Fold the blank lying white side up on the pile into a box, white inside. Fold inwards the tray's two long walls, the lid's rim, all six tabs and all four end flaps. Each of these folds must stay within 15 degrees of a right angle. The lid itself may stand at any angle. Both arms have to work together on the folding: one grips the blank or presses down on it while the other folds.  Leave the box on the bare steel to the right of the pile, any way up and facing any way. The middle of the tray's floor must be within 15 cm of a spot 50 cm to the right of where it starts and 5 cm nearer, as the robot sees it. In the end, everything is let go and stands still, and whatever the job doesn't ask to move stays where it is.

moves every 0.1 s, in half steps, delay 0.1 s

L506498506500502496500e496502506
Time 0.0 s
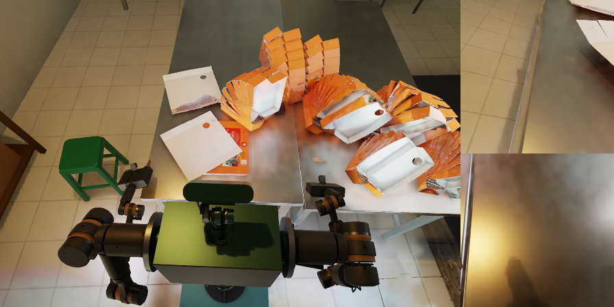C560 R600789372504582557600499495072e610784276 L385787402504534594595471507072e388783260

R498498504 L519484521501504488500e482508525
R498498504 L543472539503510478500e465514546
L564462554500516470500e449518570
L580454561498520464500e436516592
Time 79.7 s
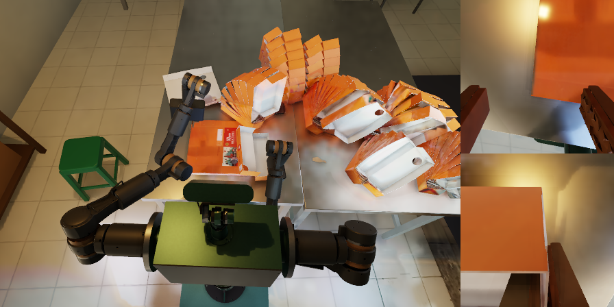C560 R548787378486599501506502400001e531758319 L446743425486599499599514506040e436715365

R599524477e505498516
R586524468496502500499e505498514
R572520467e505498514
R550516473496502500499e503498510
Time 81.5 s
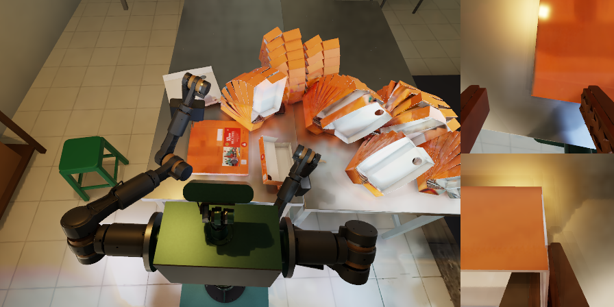C560 R570797370486599499505500400006e534760320 L446743425486599499599514506040e436715365

R500502498498500500509
hold
hold
hold
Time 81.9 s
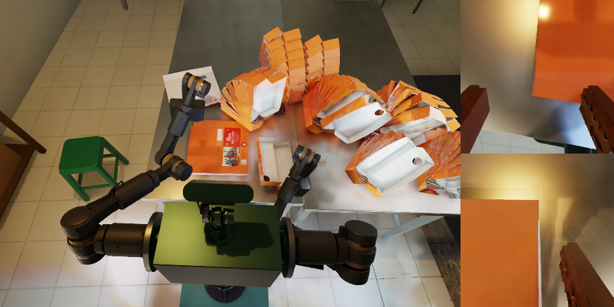C560 R570797370486599499505499400016e534760320 L446743425486599499599514506040e436715365

R500496500500500500514
R500492500500500500514
R500482500500500500526
R500474500500500500519
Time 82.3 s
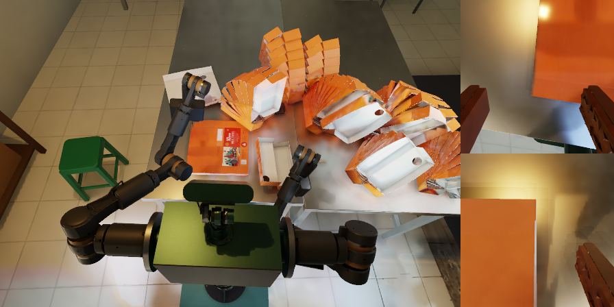C560 R570796370485599498505499400038e534760321 L446743425486599499599514506040e436715365

R500472502500500500511
R500474502
R500476502
R500476502e515504509
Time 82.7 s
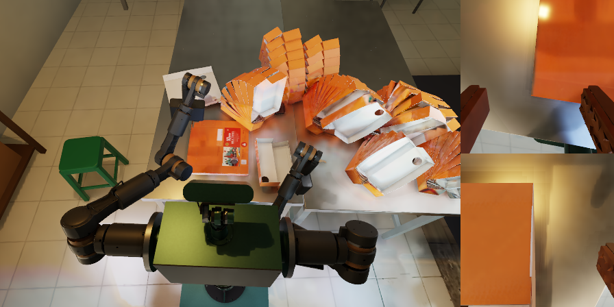C560 R570790370485599498505499400049e535759324 L446743425486599499599514506040e436715365

R500472502e517504511
R502472504
R500472504
R500472504
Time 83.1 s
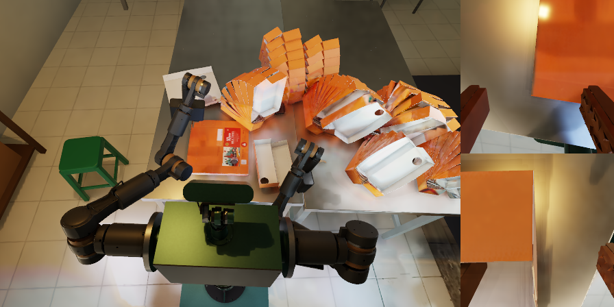C560 R570784370485599498506499400049e537758327 L446743425486599499599514506040e436715365

R502472504
R502472504
R500478504
R498478506
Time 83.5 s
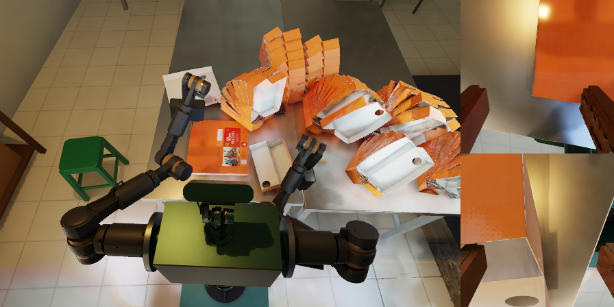C560 R570779371485599498505499400049e538756331 L446743425486599499599514506040e436715365

R501476508
R501474510
R501472510
R501474510
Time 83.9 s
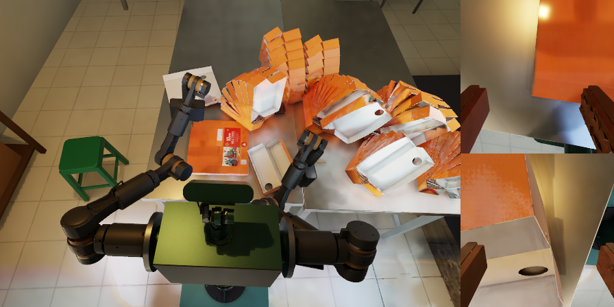C560 R570773373485599498506499400049e539753335 L446743425486599499599514506040e436715365

R501474510
R499472510
R499472510
R500486506
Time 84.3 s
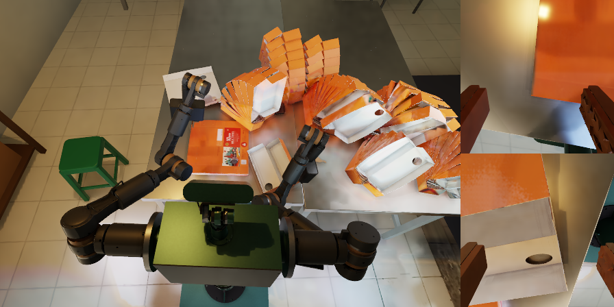C560 R570767375485599499506499400049e540751338 L446743425486599499599514506040e436715365

R500496502
hold
hold
R490502495500496502495
R479502487500490504495
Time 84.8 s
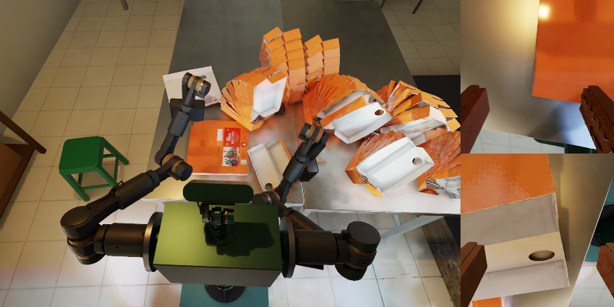C560 R570767375485599499506499400047e540750339 L446743425486599499599514506040e436715365

R477502486498488506500
R479502487498490506500
R477506488500490504494
R477510488500490504494
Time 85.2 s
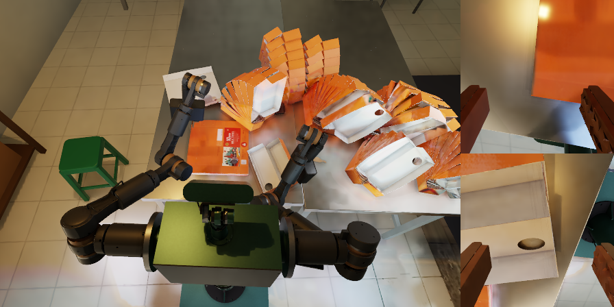C560 R565768372481598497514499401042e538750336 L446743425486599499599514506040e436715365

R477510488498490506500
R477510488498490506500
R483506491498492504500
R485510491498494504500
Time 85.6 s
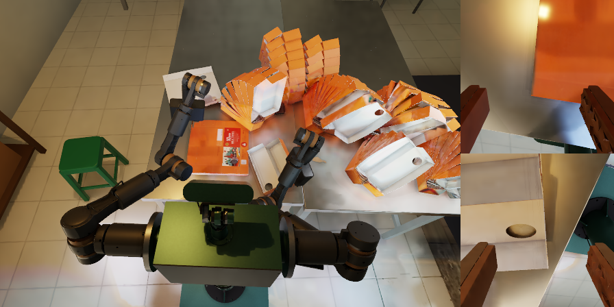C560 R561769370478597495521499402040e535751333 L446743425486599499599514506040e436715365

R483518491500492504500
R483522489500492504500
R485518491498494504500
R487518493498496502494
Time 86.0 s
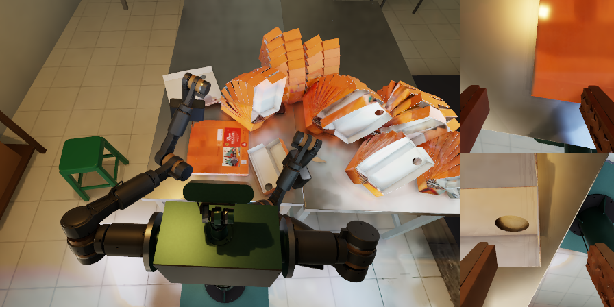C560 R557773368475597493526500403040e533752330 L446743425486599499599514506040e436715365

R490520495500496500494
R490518495e501514484
R492514497e503514488
R496514498500500500493
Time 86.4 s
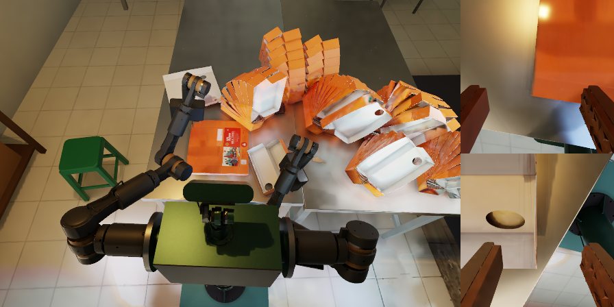C560 R555777367475597492528500404034e532754326 L446743425486599499599514506040e436715365

R496514498500500500493
R496512498
R498510498
R498510498
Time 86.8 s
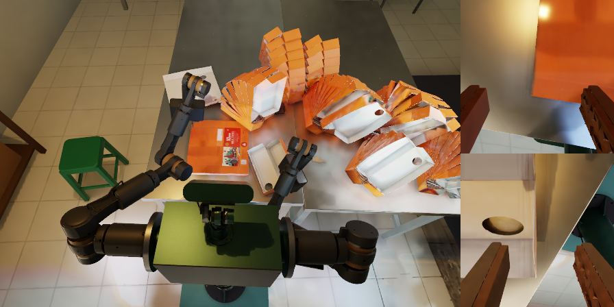C560 R555780367475597493528500404028e532756324 L446743425486599499599514506040e436715365

R496510498
R498508498
R498506500
R498506500500500500494
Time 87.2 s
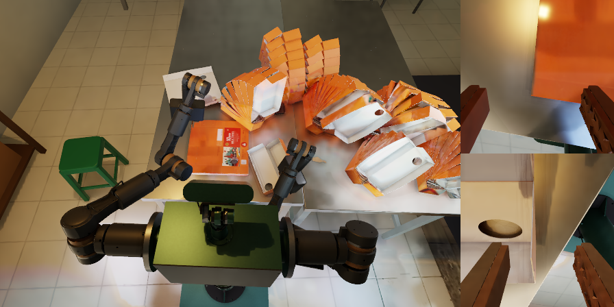C560 R554781367476597493528500404028e532756323 L446743425486599499599514506040e436715365

R498506500500500500494
R498506498
R498506498e508510497
R498506500e510510497
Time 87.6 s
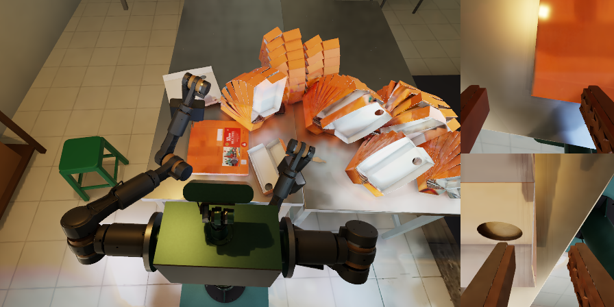C560 R553783366475597493528500404023e532757322 L446743425486599499599514506040e436715365

R502504500
R500504498
R498504498
R498504500
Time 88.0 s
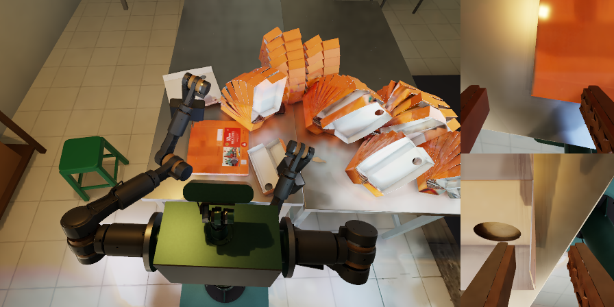C560 R553784366475597493528500404023e532758321 L446743425486599499599514506040e436715365

R498504500
R500504500
R500504500498500500495
R498504500498500500495
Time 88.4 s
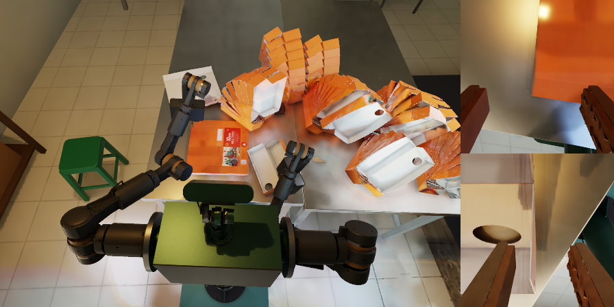C560 R553784366475597492528500404020e532758321 L446743425486599499599514506040e436715365

R498504500
hold
hold
hold
